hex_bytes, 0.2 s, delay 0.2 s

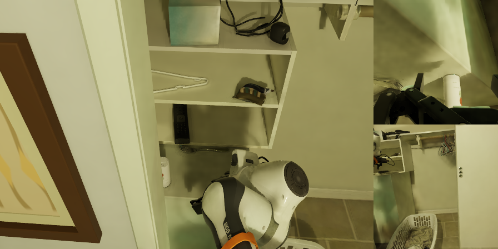R 34 769 532, -50 75 42, -66 -2 -75, 88. Camera 1643, -1 69 73, 100 1 0

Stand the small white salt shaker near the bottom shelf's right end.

75F7F2883785768789000
